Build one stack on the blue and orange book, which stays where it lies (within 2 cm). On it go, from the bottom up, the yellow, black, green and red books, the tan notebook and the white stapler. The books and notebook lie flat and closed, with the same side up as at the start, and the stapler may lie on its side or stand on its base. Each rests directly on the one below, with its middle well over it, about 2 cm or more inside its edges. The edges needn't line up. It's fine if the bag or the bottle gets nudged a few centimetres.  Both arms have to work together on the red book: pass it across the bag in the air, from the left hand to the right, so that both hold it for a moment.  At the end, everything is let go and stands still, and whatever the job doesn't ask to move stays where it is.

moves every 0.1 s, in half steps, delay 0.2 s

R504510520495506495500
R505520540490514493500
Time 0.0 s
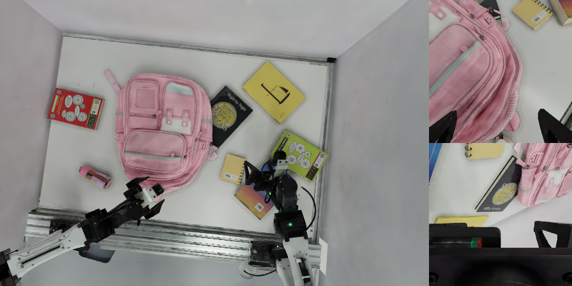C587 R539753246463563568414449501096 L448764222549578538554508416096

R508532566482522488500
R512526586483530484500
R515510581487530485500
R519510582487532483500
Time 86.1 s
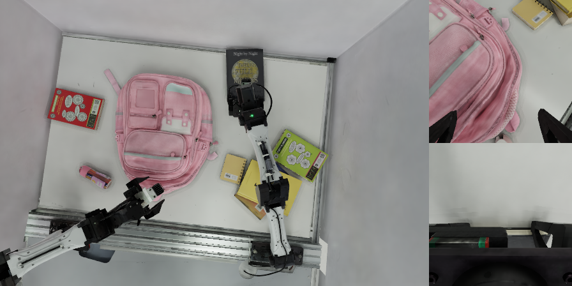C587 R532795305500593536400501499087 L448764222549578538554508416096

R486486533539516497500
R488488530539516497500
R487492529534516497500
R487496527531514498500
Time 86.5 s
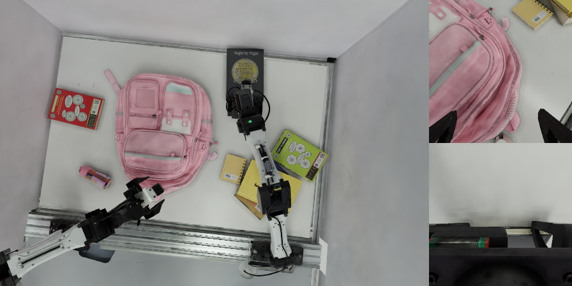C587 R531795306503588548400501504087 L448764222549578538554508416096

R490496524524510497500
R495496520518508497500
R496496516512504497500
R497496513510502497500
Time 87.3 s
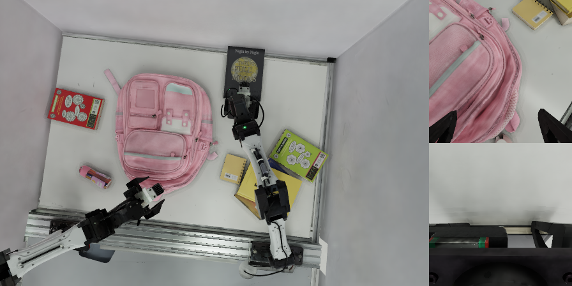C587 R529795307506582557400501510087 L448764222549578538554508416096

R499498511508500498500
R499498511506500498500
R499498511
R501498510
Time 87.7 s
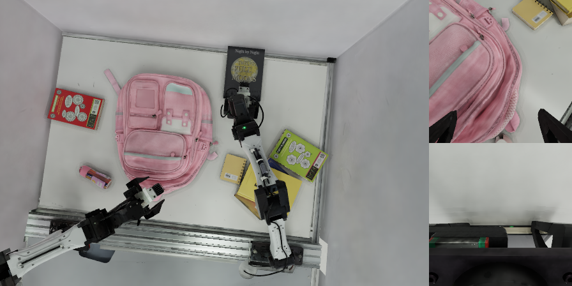C587 R529795307506582557401501510087 L448764222549578538554508416096

R501496510
R499496511
R499498511
R499496511
R499492513508498498500
R499486517512494499500
R499480519514492498500
R498474521516488498500
R498470523516486498500
R497464528518484497500
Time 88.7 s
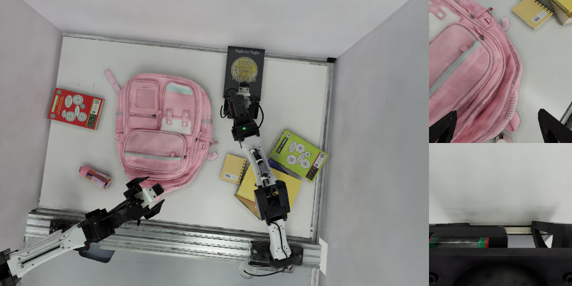C587 R529795307506581559401501510087 L448764222549578538554508416096

R496458530520482498500
R497454534522480498500
R497444532523476487500
R499434532527472478500
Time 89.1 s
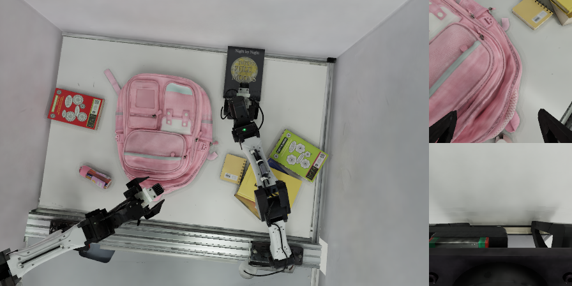C587 R529795307506579561400501509087 L448764222549578538554508416096

R499426532531476469500
R499420534537480461500
R500420537539488454500
R503420539540494451500
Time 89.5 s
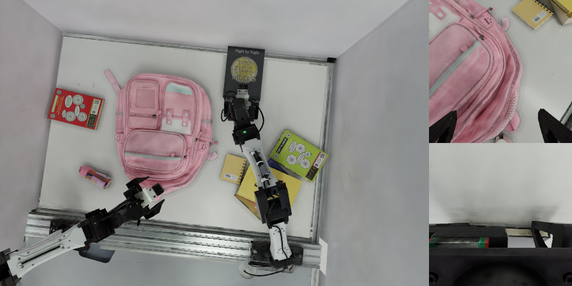C587 R529794307506577563400504504087 L448764222549578538554508416096

R505422540538500452500
R509426541539504454500
R512430542535508455500
R514434544534510457500
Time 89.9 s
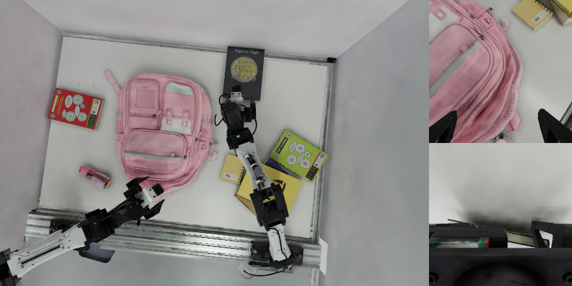C587 R528792307520568571403526503087 L448764222549578538554508416096

R516438543529510456500
R518442541523510456500
R520448536512510455500
R522456533505510457500
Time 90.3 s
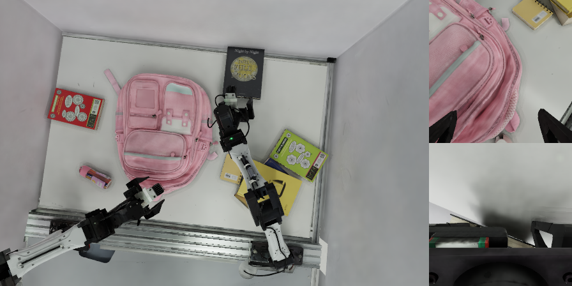C587 R529790308534557575409541509087 L448764222549578538554508416096

R522464525494514464500
R521470517486518471500
R521476509481522476508
R519484501476522482508
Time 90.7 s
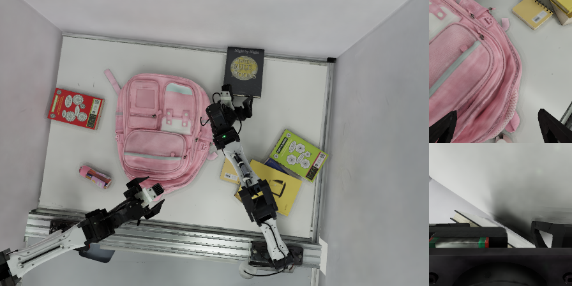C587 R530788310550548572421559516087 L448764222549578538554508416096

R518488497481516491505
R516494489484510494500
R515496487487504497500
R512494490489502499500
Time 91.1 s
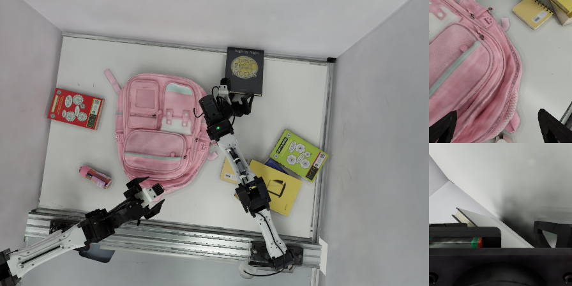C587 R530787312561547564429567520095 L448764222549578538554508416096

R512494492491502498500
R512494492491502498500
R510494493494502500500
R510494493
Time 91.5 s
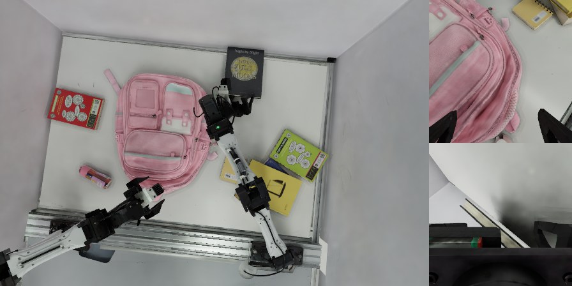C587 R531787312562548563429568518095 L448764222549578538554508416096

R509494495
R508496498
R506494498
R506494498
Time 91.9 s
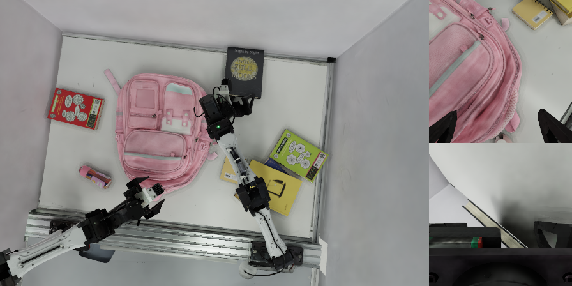C587 R531787311562549561428568518095 L448764222549578538554508416096

R506496498
R504496499
R502496499
R502496499
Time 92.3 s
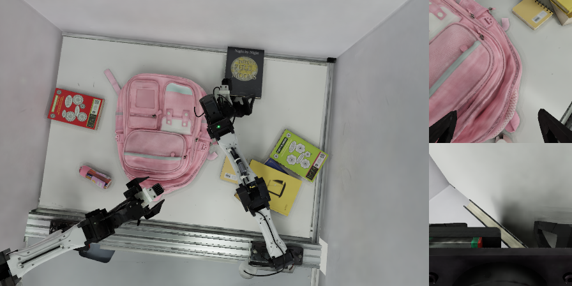C587 R532787311562550561429568517095 L448764222549578538554508416096

R502496499
R502496499
R502496499
R502496499
R502496499
R502496499
R502496499
R499492504492490488500
R497490511483480478500
R494486516479470471500
R489484522476462467500
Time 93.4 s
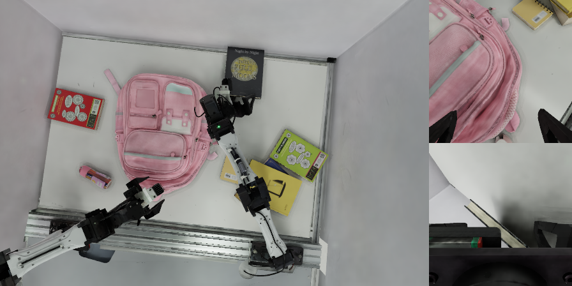C587 R532787311562549561429569515095 L448764222549578538554508416096

R487482527478456467494
R480482533481452468494
R475480536484448471488
R470476540489446474491
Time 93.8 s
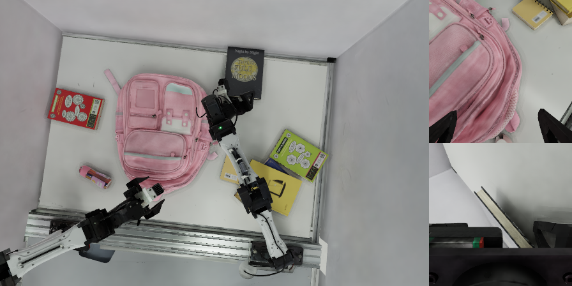C587 R532786312560547565440580497091 L448764222549578538554508416096

R466472543491442476485
R465466545495442476490
R462462548500440479483
R462456550503440481489
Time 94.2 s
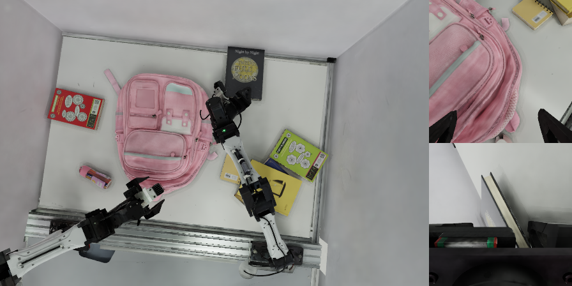C587 R531788314550548573458586472072 L448764222549578538554508416096

R462454550508440483478
R462450550512438484484
R465444552517438485478
R465436553519438486488
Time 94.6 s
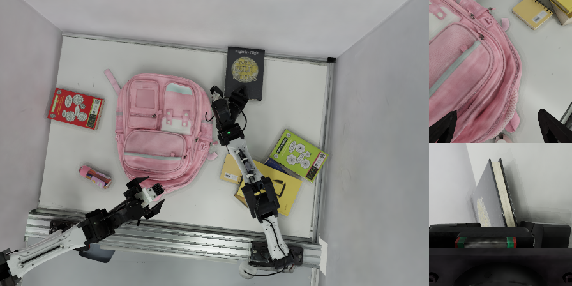C587 R530790316537549579475587457052 L448764222549578538554508416096

R466432549521452494492
R467428545524460497484
R465428539525464499484
R466426534523472502469
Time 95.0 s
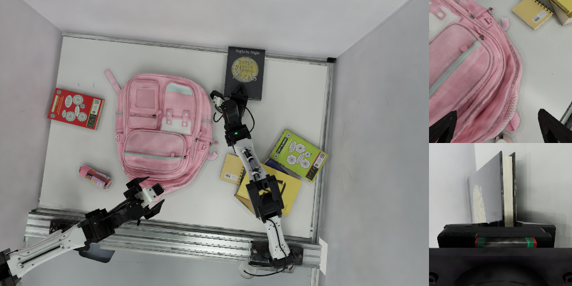C587 R529792319522550584492587451033 L448764222549578538554508416096

R467446530518474503474
R466482514505476503483
R463500502499480502487
R463500502501482504487
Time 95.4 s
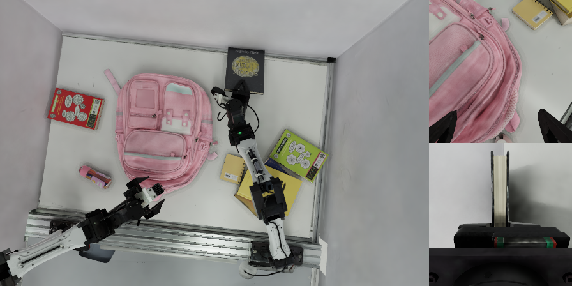C587 R530782323518540590495592460014 L448764222549578538554508416096

R463500502501482504487
R463500502499482504490
R463500502499482502490
R463500502499482502490
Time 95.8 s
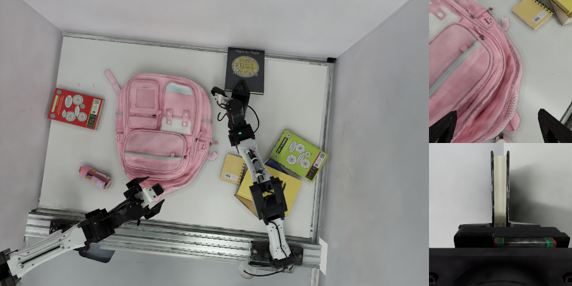C587 R530782323518540590495592460014 L448764222549578538554508416096

R463500502499482502490
R463500502499482502490
R465498502499482502490
R465500502499482502490
R465500502499484504490
R467500501499486502490
R473500501499488502490
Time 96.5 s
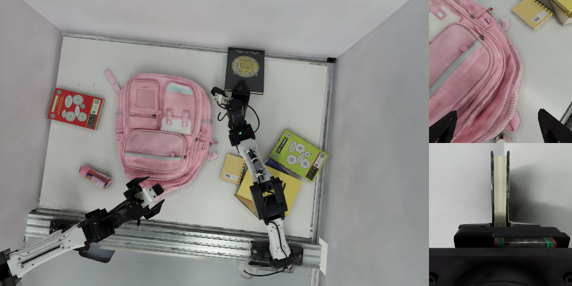C587 R529782323516540590496592460014 L448764222549578538554508416096

R475500501501490502490
R477500500501490502490
R477500500501490502490
R477500500501490502490
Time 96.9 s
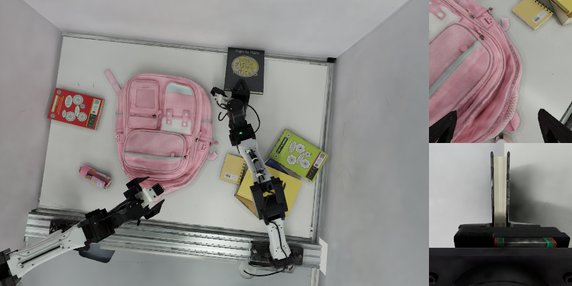C587 R529782323515540590496591460014 L448764222549578538554508416096

R477500500501490502490
R477500500501490502490
R477500500501490502490
R477500500501490502490
R477500500501490502490
R477500500501492502490
R477492494501492502490
R477482486501492502490
R476466475501492502490
R474450466500492500490
R476428453
R484408444
R498394426503512497490
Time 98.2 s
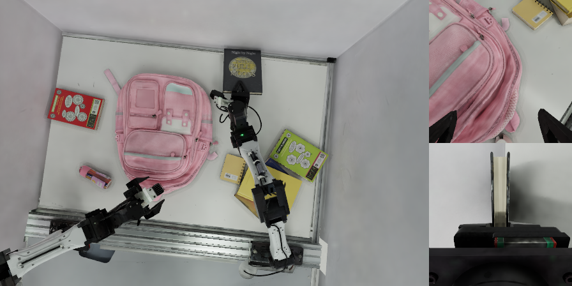C587 R526779320507542591497591458014 L448764222549578538554508416096

R514382411508520498490
R534366401515530500490
R545376438521534502490
R557360443528542503490
